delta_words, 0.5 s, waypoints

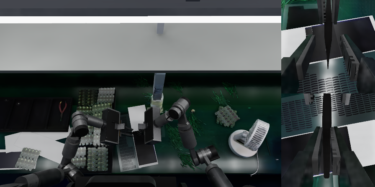R -11 1028 302, -47 88 0, 0 0 100, 8. L -54 1021 302, 68 74 0, 0 0 -100, 27. Camera 1169, 0 89 46, 100 0 0

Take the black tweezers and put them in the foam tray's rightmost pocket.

R right 0 close 8 L down 4 tipaway 0 close 27
